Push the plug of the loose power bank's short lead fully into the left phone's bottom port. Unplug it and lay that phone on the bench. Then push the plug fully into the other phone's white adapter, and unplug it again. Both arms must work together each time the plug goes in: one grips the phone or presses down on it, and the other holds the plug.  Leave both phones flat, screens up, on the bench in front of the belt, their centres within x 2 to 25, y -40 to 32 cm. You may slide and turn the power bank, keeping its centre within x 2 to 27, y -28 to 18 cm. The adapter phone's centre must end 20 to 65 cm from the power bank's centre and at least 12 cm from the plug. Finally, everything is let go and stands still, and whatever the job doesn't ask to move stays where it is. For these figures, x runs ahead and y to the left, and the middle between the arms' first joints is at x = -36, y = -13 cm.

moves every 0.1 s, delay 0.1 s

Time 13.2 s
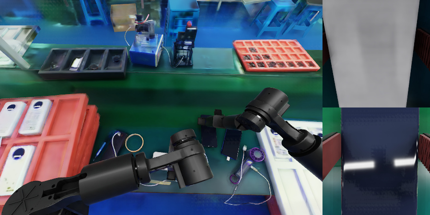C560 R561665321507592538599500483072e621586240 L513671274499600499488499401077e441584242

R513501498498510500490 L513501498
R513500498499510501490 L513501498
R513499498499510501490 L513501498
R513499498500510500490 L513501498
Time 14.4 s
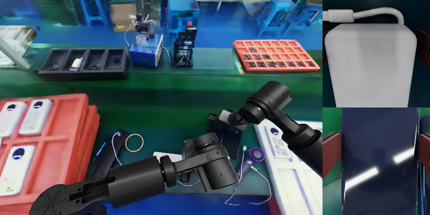C560 R574665319519593532586500449072e619584240 L525672272499600499489499401077e452583241

R506500499500505500490
R506500499500505500490
R504500499
R504499500500502500490
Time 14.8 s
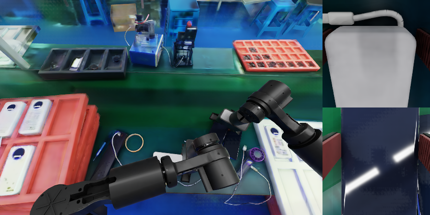C560 R576665319521593530583499444072e619584240 L525672272499600499489499401077e452583241

R504499500500503500490
R504500500500503500490
R504500500500503500490
R504500500500503500490
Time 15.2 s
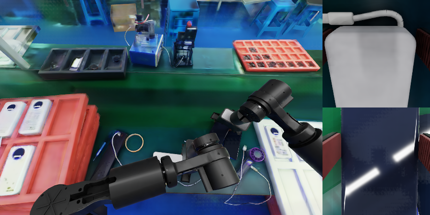C560 R578665319522593529580500441072e619584240 L525672272499600499489499401077e452583241

R503500499500503500490
R502499499
R502499500500502500490
R502500500
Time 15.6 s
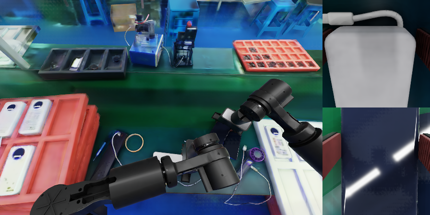C560 R579665319523593529578500438072e619584240 L525672272499600499489499401077e452583241

R503500500500502500490
R503500500
R503500500500502500490
R502500500
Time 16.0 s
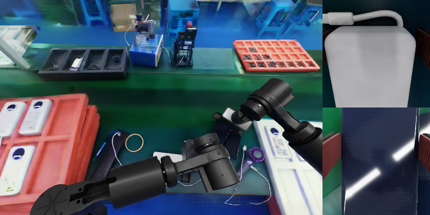C560 R580665319524593528577500436072e619584241 L525672272499600499489499401077e452583241

R502500500500502500490
R503500500
R503500499500502500490
R502500499
